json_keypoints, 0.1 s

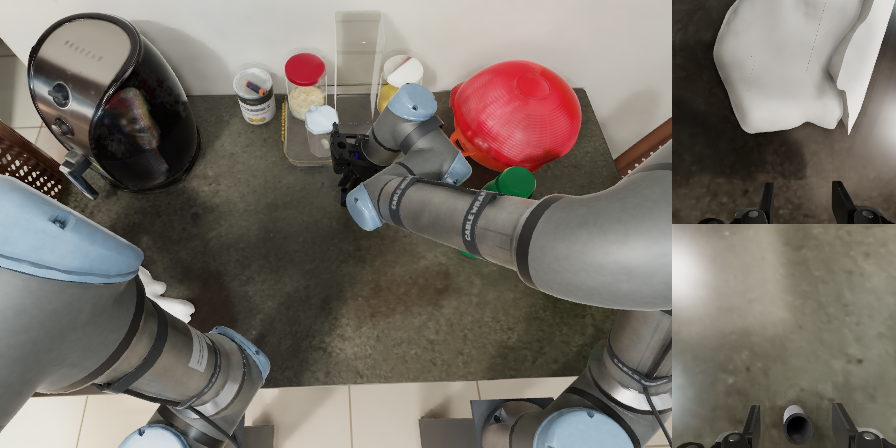R 530 9 42, -4 37 -93, 100 9 -1, 52. L 335 589 41, 0 0 -100, -98 17 0, 43. Camera 59 54 858, 43 -2 -90, -4 -100 1
{"right": {"points": [534.7, -35.5, 153.1, 493.9, 5.6, 41.9, 566.0, 12.1, 41.4]}, "left": {"points": [335.7, 588.2, 161.5, 304.4, 594.1, 41.6, 366.5, 583.2, 41.4]}}

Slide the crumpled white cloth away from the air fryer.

{"right": {"points": [534.9, -35.4, 153.1, 493.7, 5.5, 42.0, 566.1, 12.2, 41.4]}, "left": {"points": [330.7, 564.8, 134.7, 299.6, 570.5, 14.8, 361.1, 559.7, 14.6]}}
